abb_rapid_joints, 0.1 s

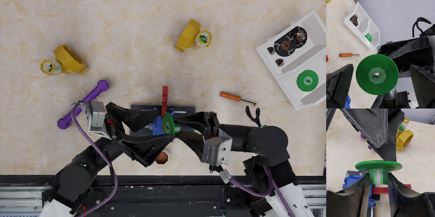R joints 24 82 50 20 -62 -23, 292 -22 234, 6 99 -9, 98 -4 19, 28. L joints -32 76 37 39 21 -59, 305 17 254, 61 -79 0, -41 -32 85, 88. Camera 401 23 783, -11 -3 -99, 0 -100 3
T_ROB_R: MoveAbsJ [23.9,81.8,49.6,20.4,-62.0,-22.9], vmax, fine, tool0;
T_ROB_R: g_MoveTo 27.9;
T_ROB_L: MoveAbsJ [-31.9,75.7,37.4,39.2,20.8,-58.7], vmax, fine, tool0;
T_ROB_L: g_MoveTo 88.4;

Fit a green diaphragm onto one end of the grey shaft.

T_ROB_R: g_MoveTo 0.0;
T_ROB_L: MoveAbsJ [-29.5,72.9,36.1,35.9,25.3,-58.4], vmax, fine, tool0;
T_ROB_L: g_MoveTo 89.0;
